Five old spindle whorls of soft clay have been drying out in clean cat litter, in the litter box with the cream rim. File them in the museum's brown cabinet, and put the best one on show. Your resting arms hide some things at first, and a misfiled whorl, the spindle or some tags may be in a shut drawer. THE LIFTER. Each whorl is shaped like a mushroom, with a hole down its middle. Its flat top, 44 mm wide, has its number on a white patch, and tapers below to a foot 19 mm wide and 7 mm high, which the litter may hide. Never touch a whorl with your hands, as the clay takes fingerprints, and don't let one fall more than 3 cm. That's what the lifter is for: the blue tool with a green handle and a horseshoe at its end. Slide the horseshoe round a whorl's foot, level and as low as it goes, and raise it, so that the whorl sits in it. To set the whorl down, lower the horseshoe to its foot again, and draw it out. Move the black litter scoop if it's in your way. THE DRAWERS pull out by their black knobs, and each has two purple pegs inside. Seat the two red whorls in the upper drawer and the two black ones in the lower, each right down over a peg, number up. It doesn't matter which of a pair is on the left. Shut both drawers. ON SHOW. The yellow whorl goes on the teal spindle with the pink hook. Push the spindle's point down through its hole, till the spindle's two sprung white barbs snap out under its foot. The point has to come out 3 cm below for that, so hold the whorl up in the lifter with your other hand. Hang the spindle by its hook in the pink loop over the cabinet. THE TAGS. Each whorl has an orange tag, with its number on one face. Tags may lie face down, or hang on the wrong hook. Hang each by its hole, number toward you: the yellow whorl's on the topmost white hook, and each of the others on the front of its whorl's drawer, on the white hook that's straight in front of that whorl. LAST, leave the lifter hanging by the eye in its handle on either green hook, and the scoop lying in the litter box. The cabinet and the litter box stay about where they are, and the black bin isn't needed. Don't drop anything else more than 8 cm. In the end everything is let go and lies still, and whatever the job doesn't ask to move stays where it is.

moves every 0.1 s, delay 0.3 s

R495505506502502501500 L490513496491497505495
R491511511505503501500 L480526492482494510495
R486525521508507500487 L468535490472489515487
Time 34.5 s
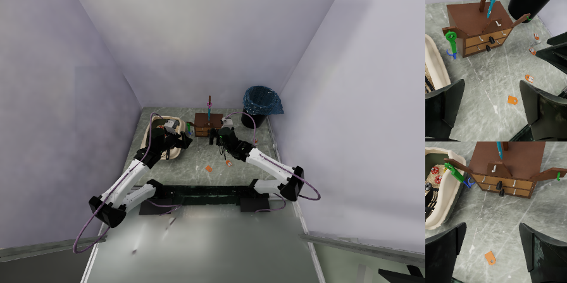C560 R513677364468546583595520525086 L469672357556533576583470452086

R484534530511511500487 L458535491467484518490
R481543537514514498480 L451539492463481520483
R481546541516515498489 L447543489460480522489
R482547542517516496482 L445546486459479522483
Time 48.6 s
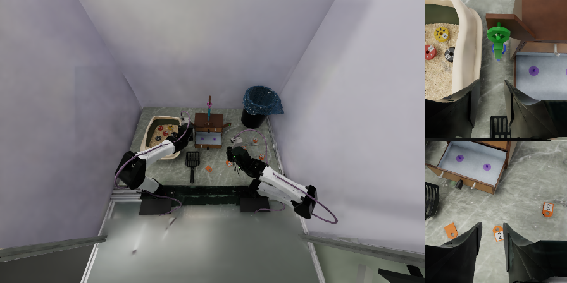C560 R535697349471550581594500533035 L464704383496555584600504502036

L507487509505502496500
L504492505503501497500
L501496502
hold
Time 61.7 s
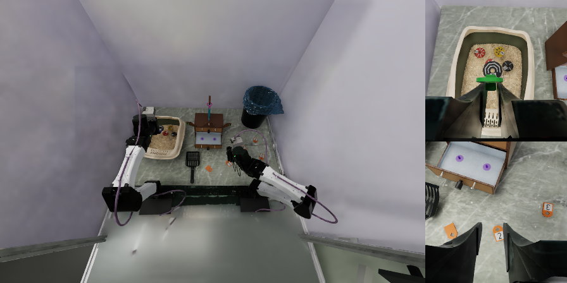C560 R535697349471550582594500533035 L431677377505548587600501493012

L569500491499516499490
L569500497500516498490
L570503503500516498490
L572504506500516498490
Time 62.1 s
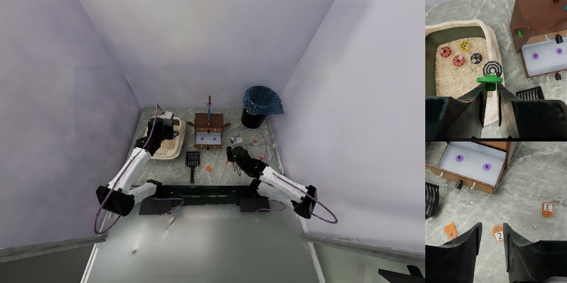C560 R535697349471550582594500533035 L452678372523551583596502473012

L574502511502517497490
L576499514503517496490
L575500518504518495490
L576501519504519495490
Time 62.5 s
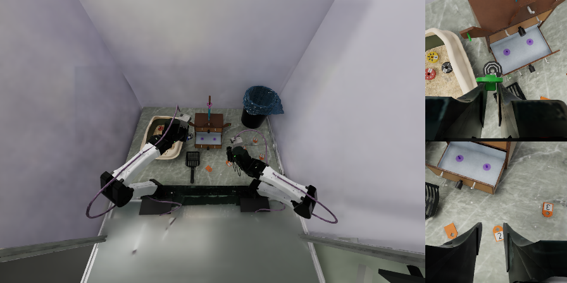C560 R535697349471550582594500533035 L477682371540555574587502451012

L566507520504517495490
L556513520504514495490
L540520520504509496490
L532523520504506496490
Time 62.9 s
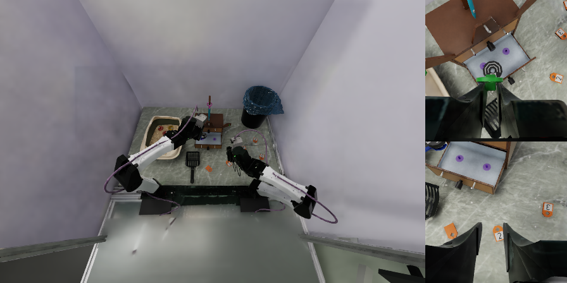C560 R535697349471550582594500533035 L496686376550555567580501439012

L526521520505504495490
L524519518506503494490
L519516514507503494490
L515516509507503494490
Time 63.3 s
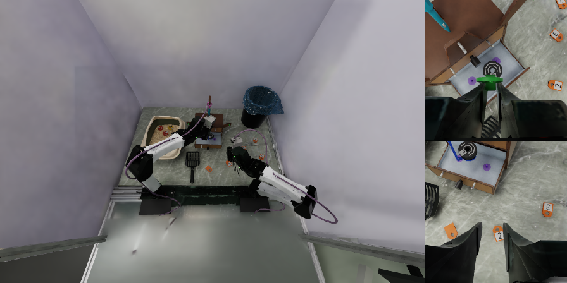C560 R535697349471550582594500533035 L505696382554555564576500435012

L509514503505503495490
L507509501504503496490
L506505500503503497490
L505503499502503498490
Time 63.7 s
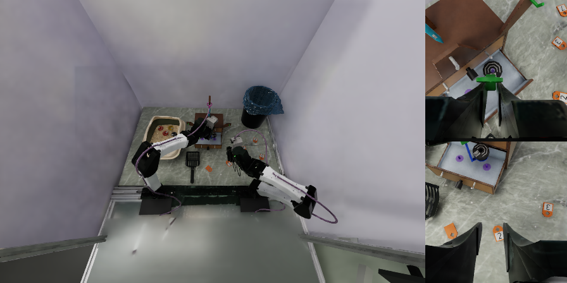C560 R535697349471550582594500533035 L508700385556550566576501435013

L504506498501503499490
L503507497
L502507497
L502506498
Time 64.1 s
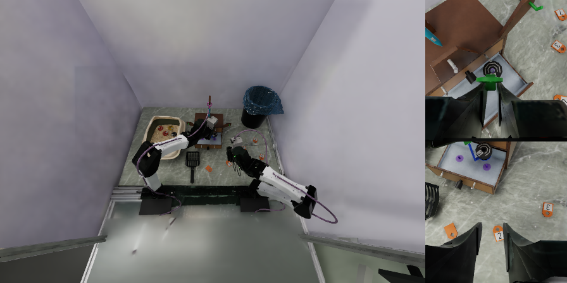C560 R535697349471550582594500533035 L509699386558547567576500435013

L501504499
hold
hold
hold
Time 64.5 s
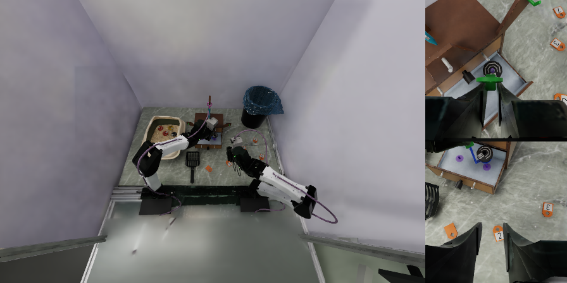C560 R535697349471550582594500533035 L510701385559547566574500433013

hold
L501503498
L502507497498499501490
L502507497
L501505499
L499507501
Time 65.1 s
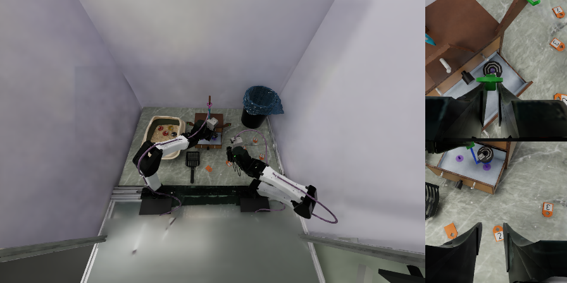C560 R535697349471550582594500533035 L510702385559547565574500432013

L498509502498498501490
L498512502497498502490
L498514502497498502490
L497514502497498502490
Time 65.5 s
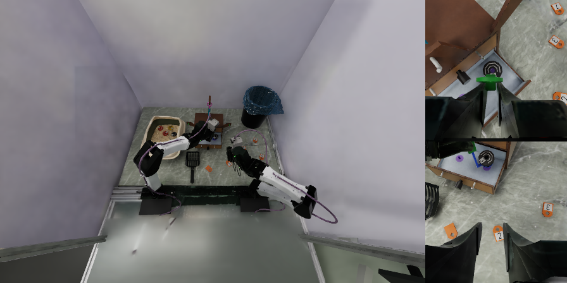C560 R535697349471550582594500533035 L511703384560548564573500432013

L496513502497498502490
L496509502498498502490
L496506501
L496503501
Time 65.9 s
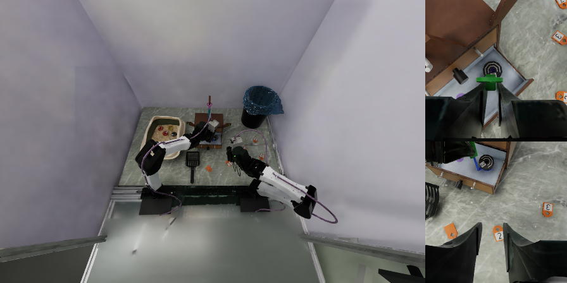C560 R535697349471550582594500533035 L511707384559551563573500432013

L496502501
L496502501
L496502501
L496502501
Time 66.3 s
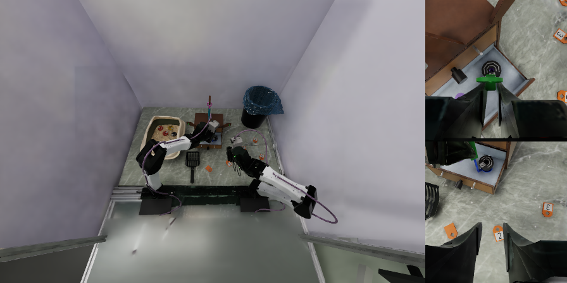C560 R535697349471550582594500533035 L511708384558551563573500432012

L496502501
L497502501
L497502501
L498502500
L498502499
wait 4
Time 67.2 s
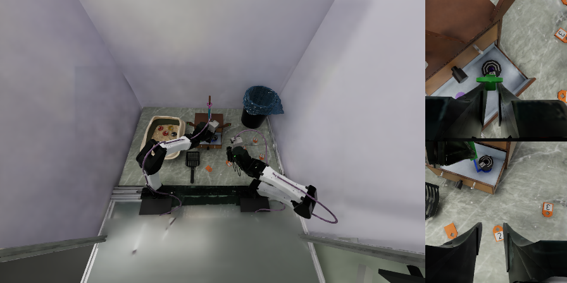C560 R535697349471550582594500533035 L511709384558552563574500432012

hold
L496500498501500499490
L492501497501499498490
L489500493
L487498489
L485498486
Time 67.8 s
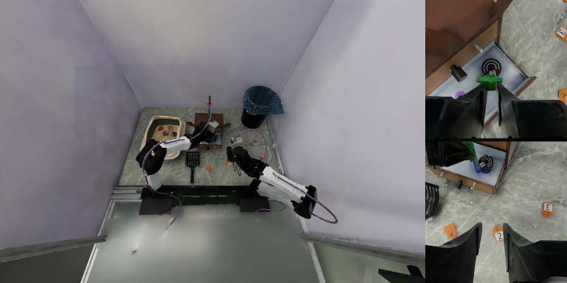C560 R535697349471550582594500533035 L510710384557552563574501432012

L484498485
L484494485
L484491486
L486482488
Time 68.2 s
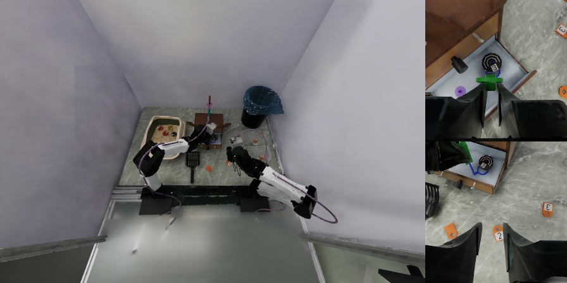C560 R535697349471550582594500533035 L507710381558551564574501433013

L489473492499500501490
L492460495
L494449498
L487434499502498498490
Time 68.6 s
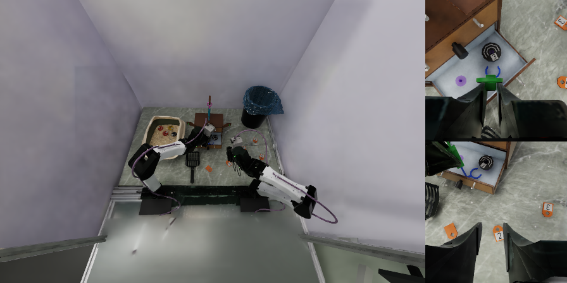C560 R535697349471550582594500533035 L503709376557553563574500433013

L477426496502496498490
L459426491502493498490
L446429487501490499490
L436436486501487499490
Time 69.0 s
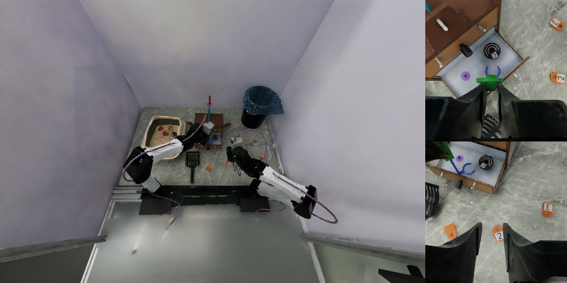C560 R535697349471550582594500533035 L501696375556554563574500433013

L433440487501486499490
L428451490500485499490
L423460492500484500490
L420478496499483500490
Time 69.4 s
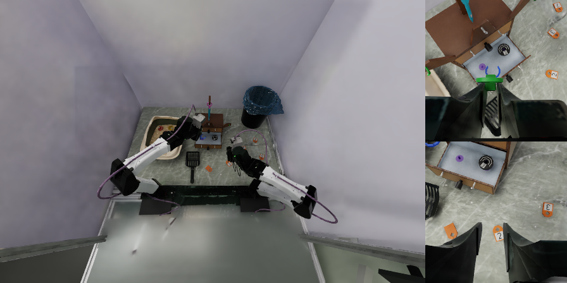C560 R535697349471550582594500533035 L482674371549551571582500443012

L420490499499483500490
L427507507501485500490
L434524514502488500490
L446543519501491501490
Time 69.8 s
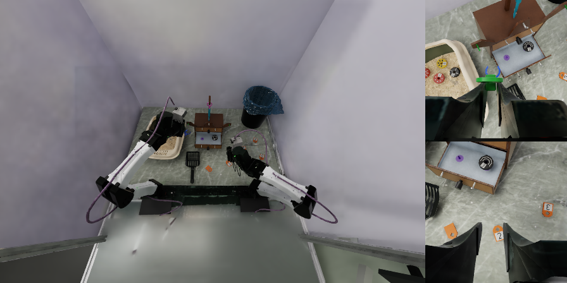C560 R535697349471550582594500533035 L459667372534550580592500461012

L454546525503493501490
L468540526506496500490
L478535527508498500490
L489529523509500500490
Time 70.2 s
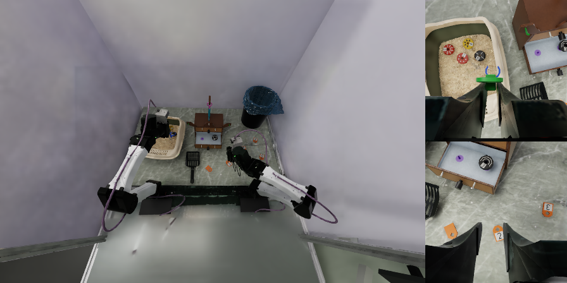C560 R535697349471550582594500533035 L437682374518556581598499479012

L495524521510502501490
L499523518510503501490
L500524516509503501490
L500519514508503501490
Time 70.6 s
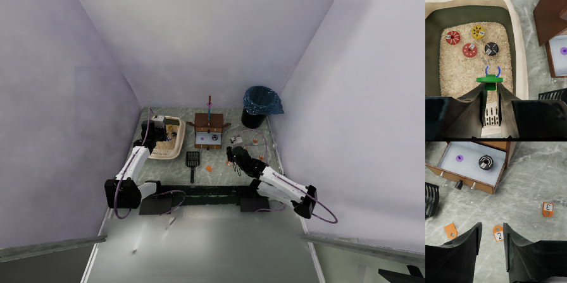C560 R535697349471550582594500533035 L431698377514557581599498484012

L500512513508503501490
L500499514509503500490
L500491513509502500490
L499489511508502500490
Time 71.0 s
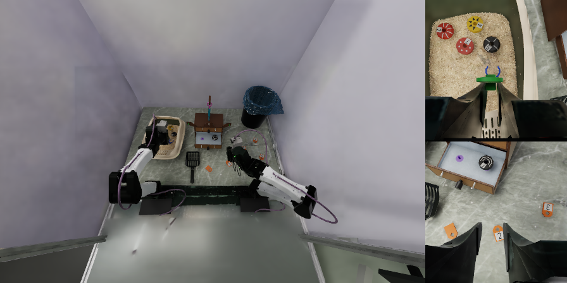C560 R535697349471550582594500533035 L431710378514557581599498484012

L500490508506502501490
L500492506505502501490
L500494505504502501490
L500494504504502500490
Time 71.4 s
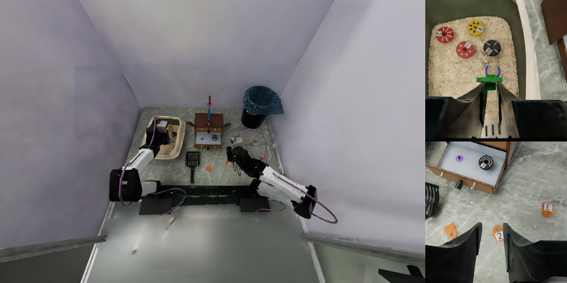C560 R535697349471550582594500533035 L431709380514554583599499484012

L500496503503502500490
L500498501
hold
hold
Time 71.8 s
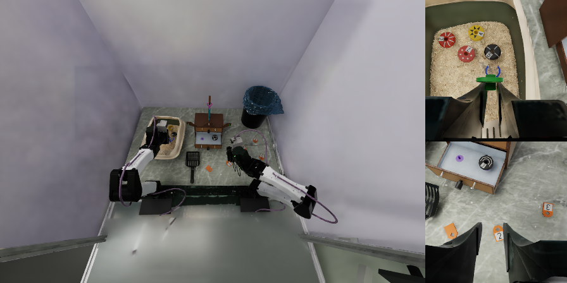C560 R535697349471550582594500533035 L431708381515551585598500483012

hold
hold
L501506502
L502512505
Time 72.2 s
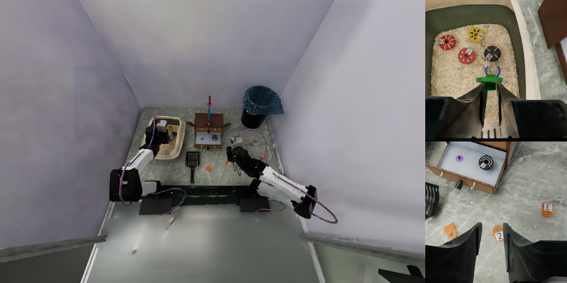C560 R535697349471550582594500533035 L431707381516551585598500481012

L503517508499500500490
L503519510
L504514512
L504509514
L504506515
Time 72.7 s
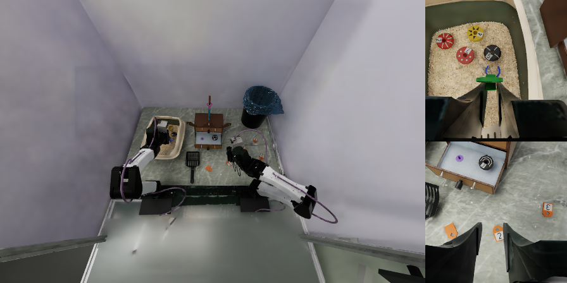C560 R535697349471550582594500533035 L431712383516552584598500482012

L503505516
L504502517
L505499518
L506499518
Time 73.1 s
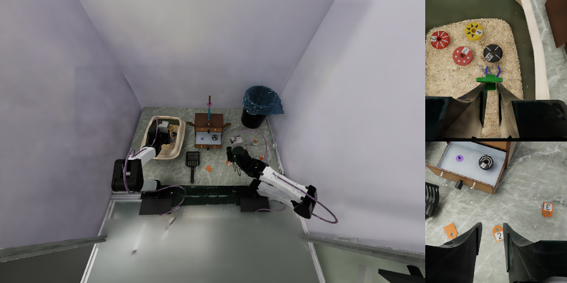C560 R535697349471550582594500533035 L431717386516553584598499482012

L506498517
L505498516
L505499515
L504498512
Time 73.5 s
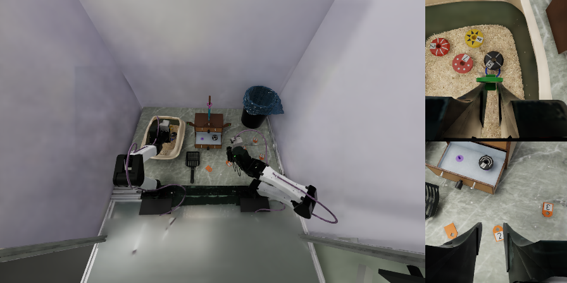C560 R535697349471550582594500533035 L431717390516551585598500481012

L504499508
L503499505
L503499505
L503499505
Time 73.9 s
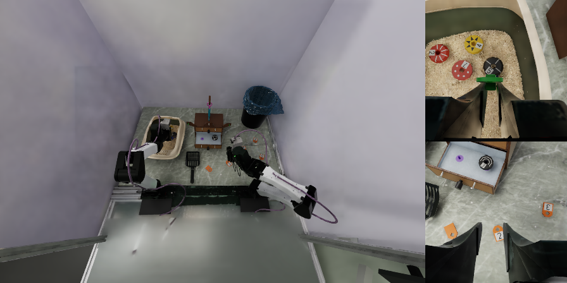C560 R535697349471550582594500533035 L432717393517551585598500481012

L503499505
L503499504
L502499502
hold
hold
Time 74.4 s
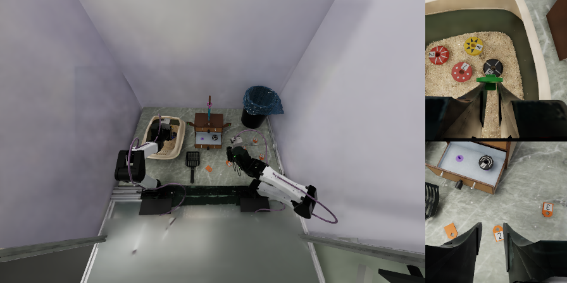C560 R535697349471550582594500533035 L432717394516551585598501481012

hold
hold
L500495500
L500491500502500500490
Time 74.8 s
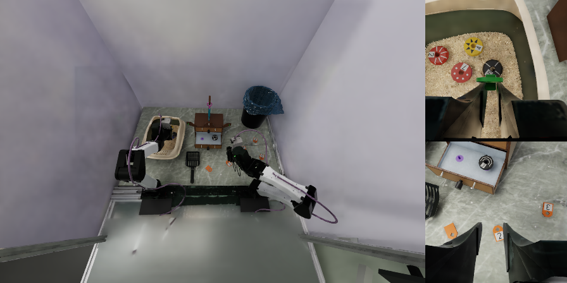C560 R535697349471550582594500533035 L432717394515551584598500482012

L500488500503500500490
L500485500505500500490
L500485500505500500490
L500485500505500500490
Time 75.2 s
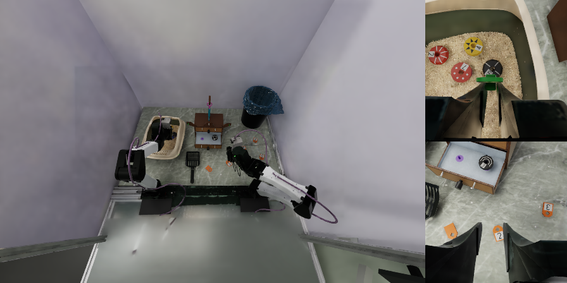C560 R535697349471550582594500533035 L432717394515552584598500482013

L500488500504500500490
L500490500503501500490
L500484498504501500490
L501477497505501500490
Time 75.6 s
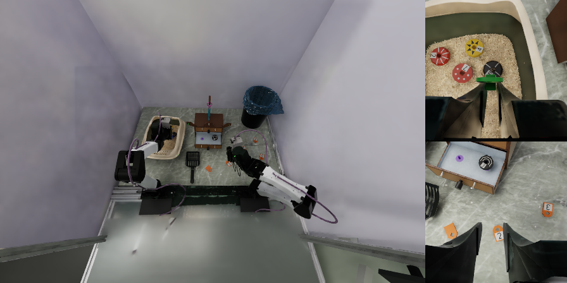C560 R535697349471550582594500533035 L432715394515551585598500483013

L501468493502501500490
L500464489498501500490
L500446491496501500490
L500432492495501501490
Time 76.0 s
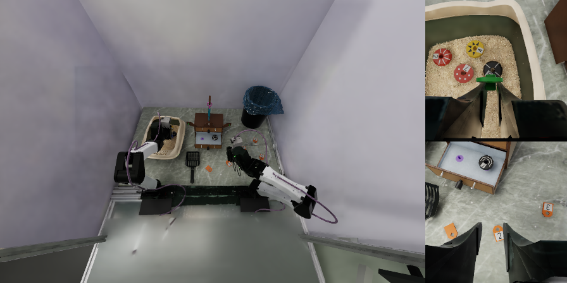C560 R535697349471550582594500533035 L432711393515549586598500483013

L510427486496503501490
L520432477496505500490
L537457461494509501490
L547476452493511501490
